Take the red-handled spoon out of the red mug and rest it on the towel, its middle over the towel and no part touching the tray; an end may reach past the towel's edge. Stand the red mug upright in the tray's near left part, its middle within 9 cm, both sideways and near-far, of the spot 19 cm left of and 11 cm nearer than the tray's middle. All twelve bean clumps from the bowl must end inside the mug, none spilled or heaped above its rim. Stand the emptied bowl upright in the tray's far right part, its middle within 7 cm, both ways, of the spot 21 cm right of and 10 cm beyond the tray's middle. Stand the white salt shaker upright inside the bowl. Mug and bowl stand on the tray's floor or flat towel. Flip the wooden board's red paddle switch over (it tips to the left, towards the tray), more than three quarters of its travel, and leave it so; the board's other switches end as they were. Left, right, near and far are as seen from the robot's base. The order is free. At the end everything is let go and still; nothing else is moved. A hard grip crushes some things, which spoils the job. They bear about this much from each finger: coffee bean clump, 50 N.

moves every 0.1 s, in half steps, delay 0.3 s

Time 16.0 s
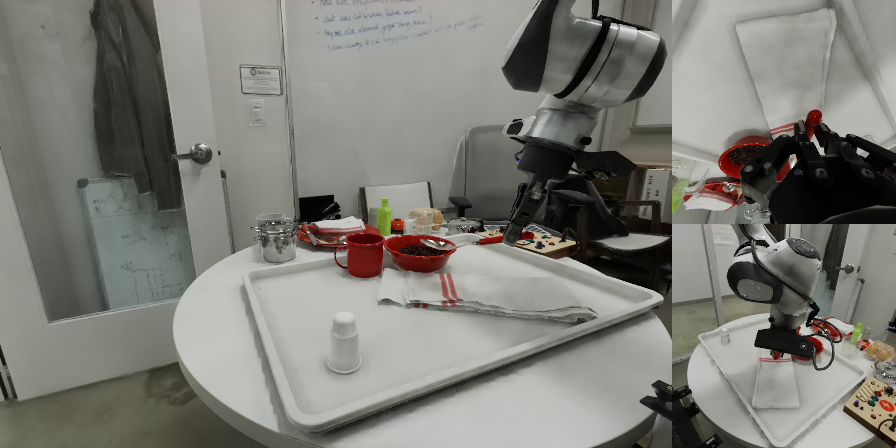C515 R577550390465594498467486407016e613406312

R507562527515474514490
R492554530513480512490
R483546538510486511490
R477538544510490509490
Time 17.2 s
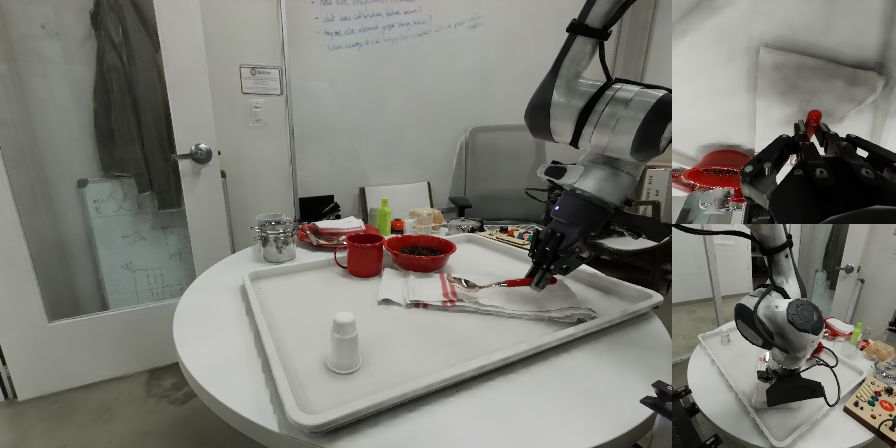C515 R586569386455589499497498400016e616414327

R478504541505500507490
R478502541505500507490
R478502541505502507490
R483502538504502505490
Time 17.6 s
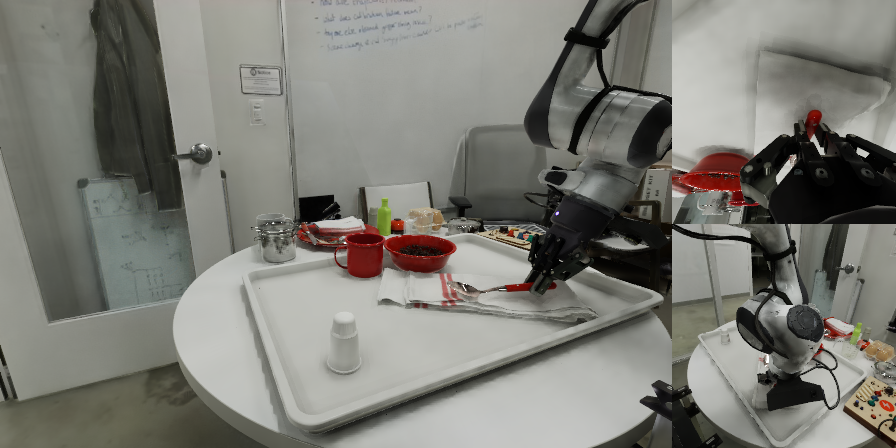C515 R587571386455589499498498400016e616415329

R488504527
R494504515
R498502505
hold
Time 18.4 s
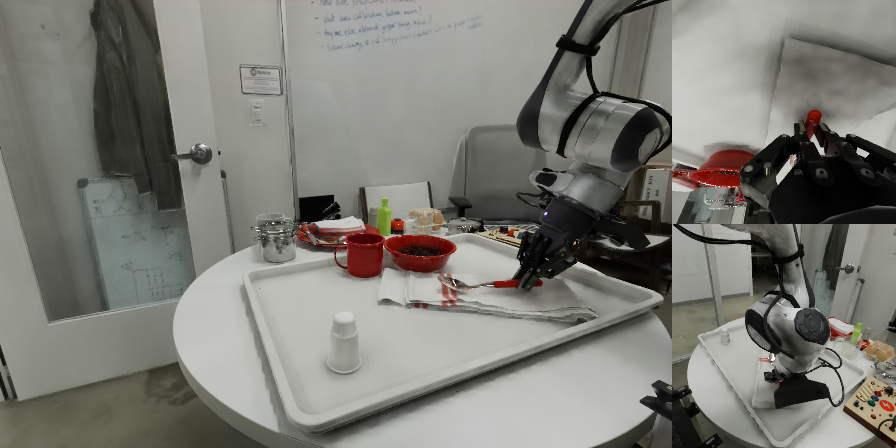C515 R584572392452588501498500400016e617418332

R501494497
R501494497500500500524
R501494497500500500524
R501496497500500500524
R501496496500500500515
R501498496500500500505
R502498493
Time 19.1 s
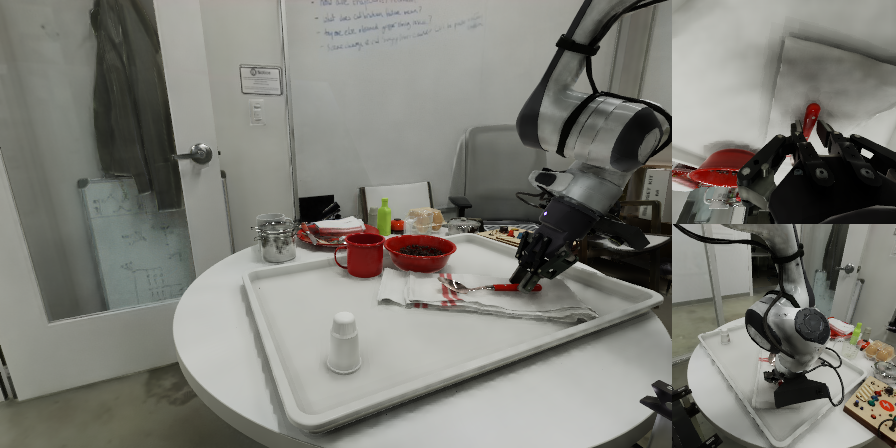C515 R584572392452588501498500400029e617418332

R502500493
R500500494
hold
hold
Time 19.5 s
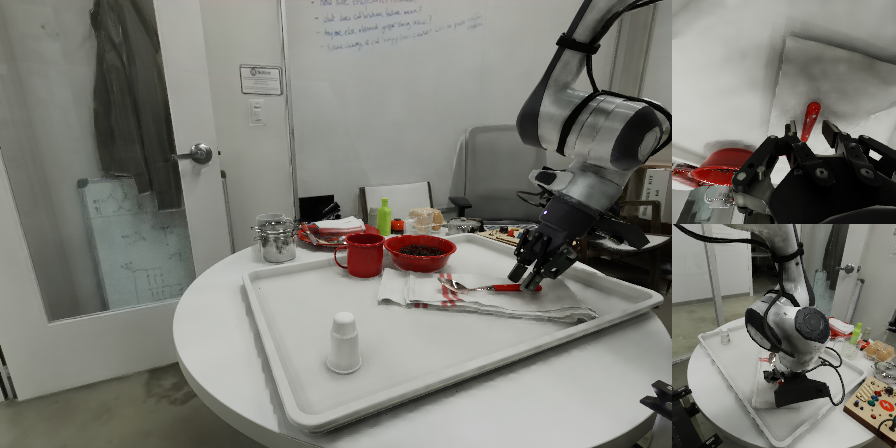C515 R584571392452588502498501400039e617417331

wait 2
R503452503502502493500
R506406504503506484500
R474378511506510475500
R440368517506512468500
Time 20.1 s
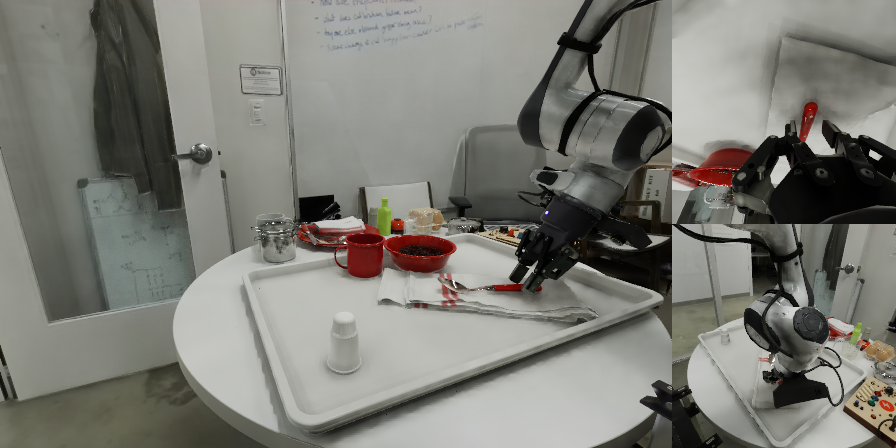C515 R584571391452588502497501400039e616416330

R414396515507512470500
R405430514505512473500
R415462517505512477500
R445488517502510482500
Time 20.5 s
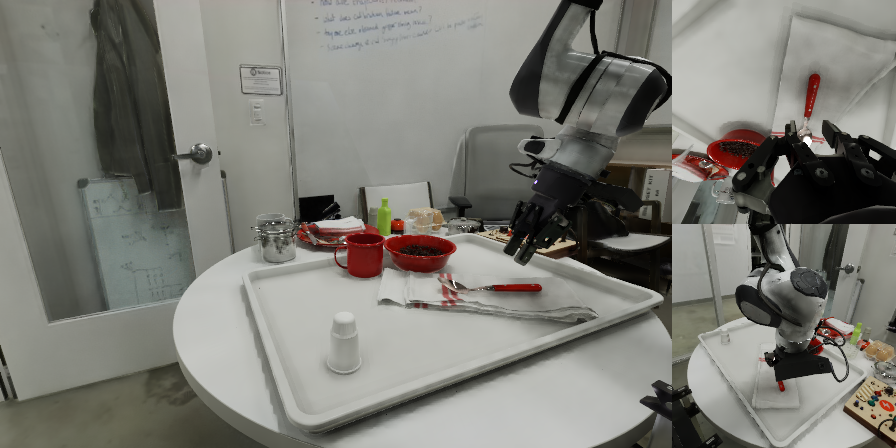C515 R579556395461592505495504400039e614410320

R447494525503510484500
R440492536503512484500
R424486543504512482500
R430492541504510486500
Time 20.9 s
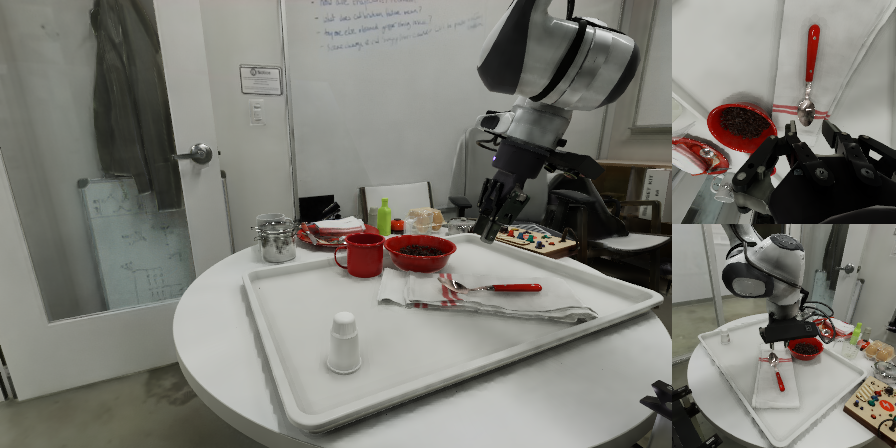C515 R565548395470595509492507401039e610407312

R423496541504510486500
R422502544503510484500
R415502549504510482500
R428506542503510484500
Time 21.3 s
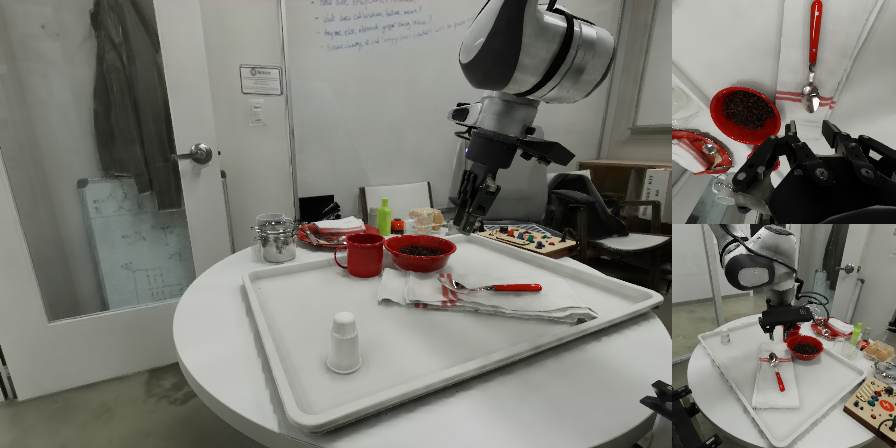C515 R556544397476596511490509401039e606407311

R423508541500510483500
R421510542500510481500
R413508547502510480500
R428510544502508482500
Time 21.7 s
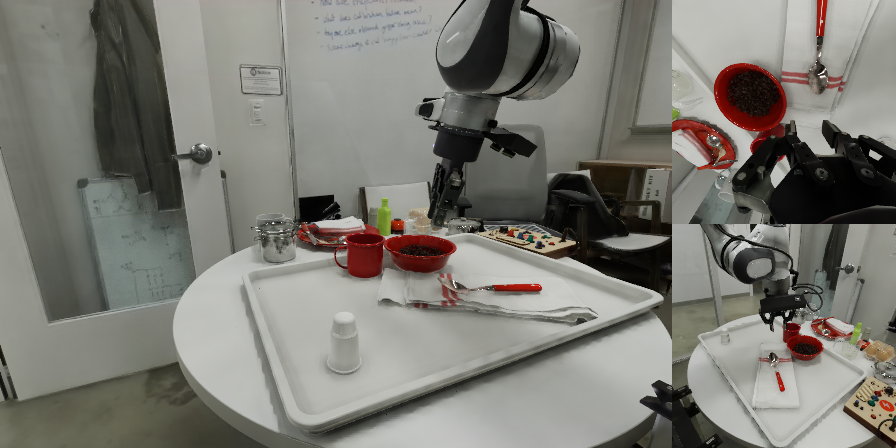C515 R544542400482597515487513402039e602409312

R427514545502508480500
R425514545504510480500
R422514548503510478500
R427514545504510480500
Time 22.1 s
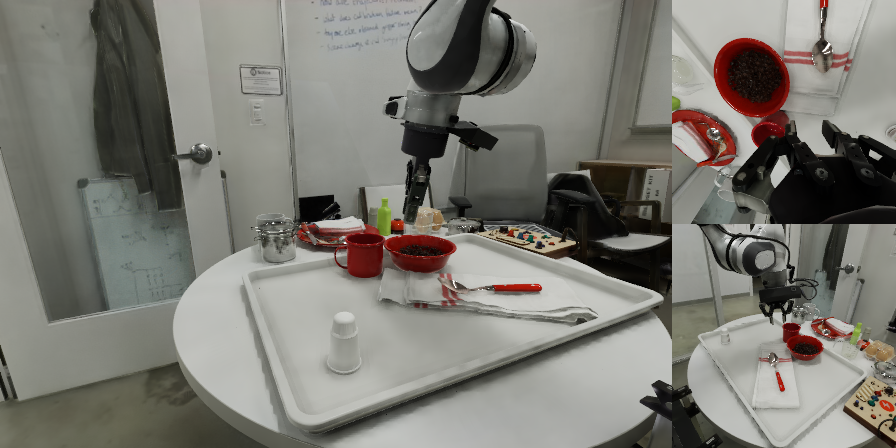C515 R533540403488598516486514402039e595412314

R437524545504508482500
R452530544505508483500
R464536542505508483500
R471534540505508483500
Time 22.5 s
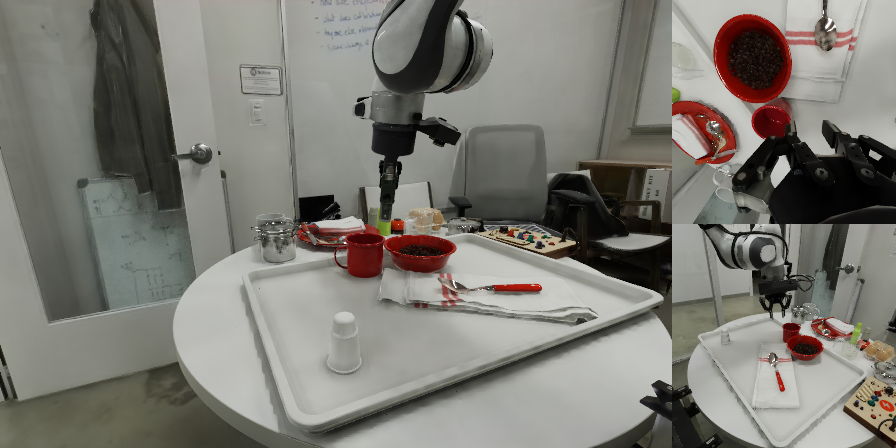C515 R522539405494598516484515402039e589416316

R475532536506506485500
R478528533504506488500
R481526530504506488500
R483524529504506488500
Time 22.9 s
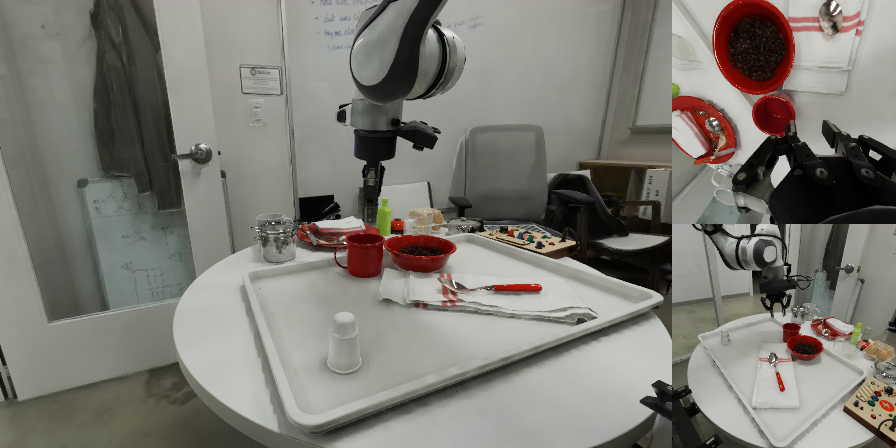C515 R516542408497599517483516403039e584420318

R482524527504506486500
R486522526504506488500
R491522524504504488500
R497520522505504490500
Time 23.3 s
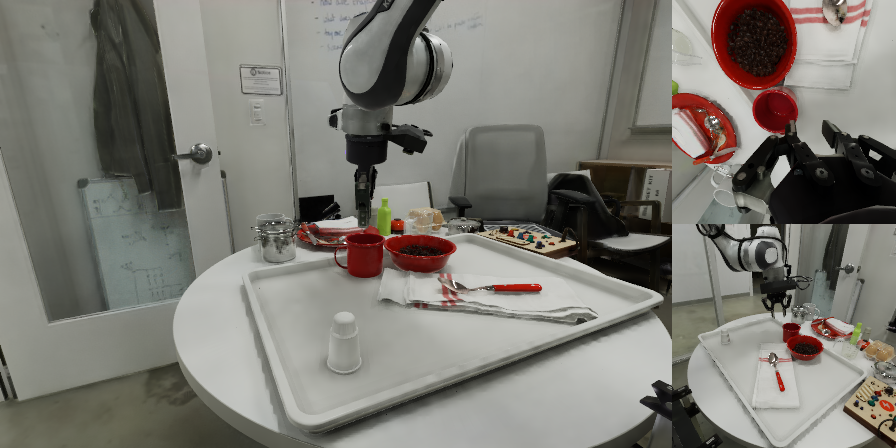C515 R513543410499598517482517403039e581422320

R501518521505504490500
R500516519505504490500
R500514519505504490500
R499514515504504492500
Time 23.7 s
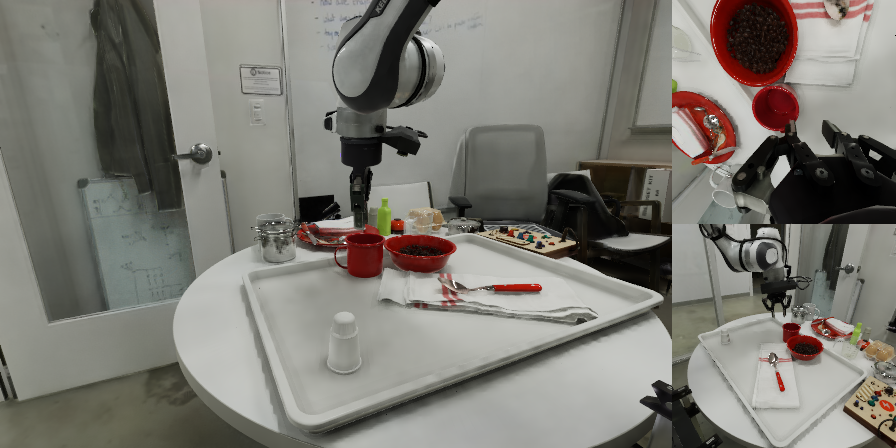C515 R512544410500599517482517403039e579424320

R497512510502502495500
R498508507
R501502502
hold
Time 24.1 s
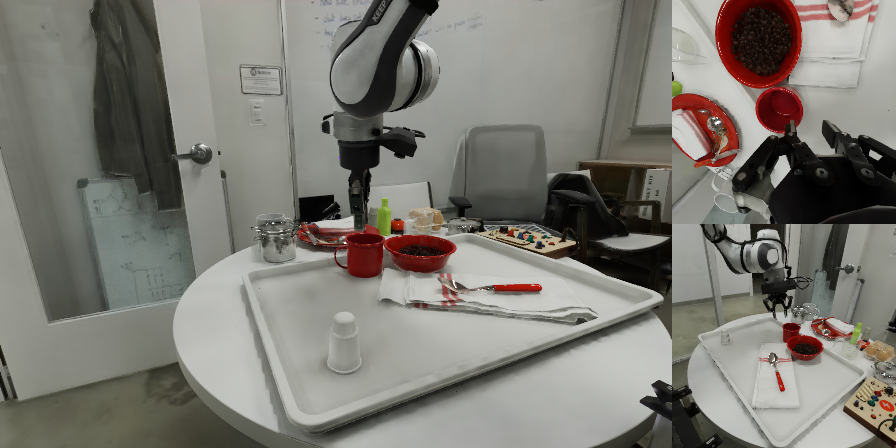C515 R512545412503598519482519404039e578425321

R503494497
R503496497
R502496495
R502496495
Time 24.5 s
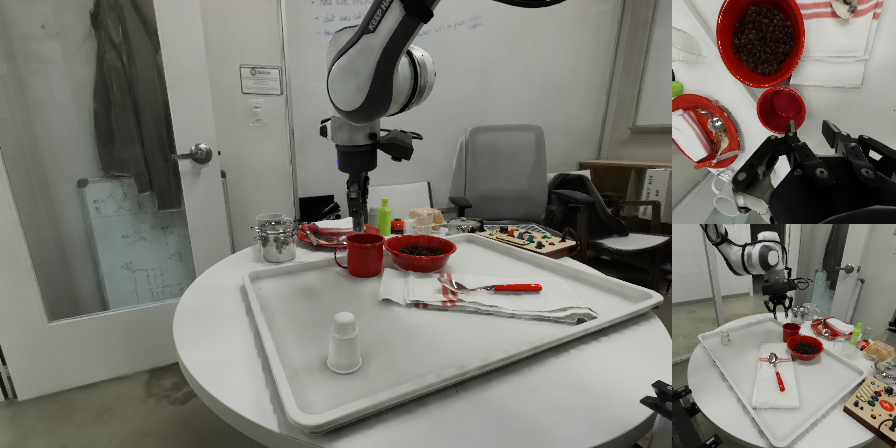C515 R511546413505598520482520404039e577427321

R502496495
R502496495
R502496495
R502496495
R502498495
R502498495
R502500495
R502502495
R502502495
hold
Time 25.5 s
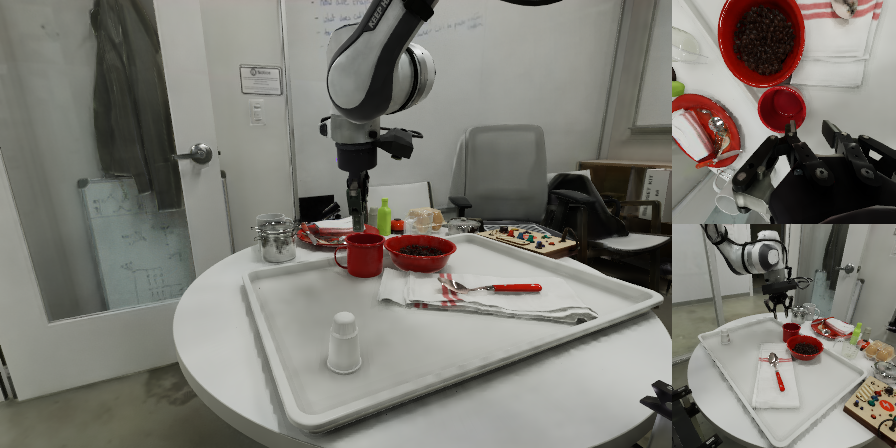C515 R511546413504598520481520404039e577427321

hold
hold
hold
hold
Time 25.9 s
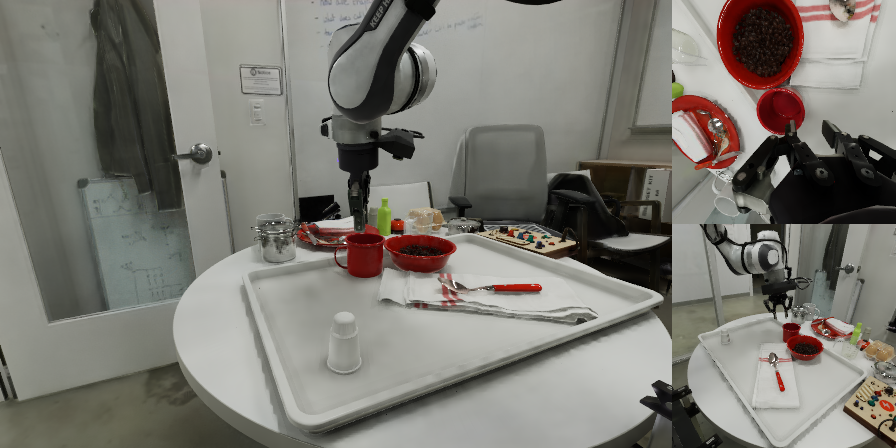C515 R512546413505598519481520404039e577426321

R498524507
R500546511
R500568517
R498584526
R495582529
R494574532
R489554529
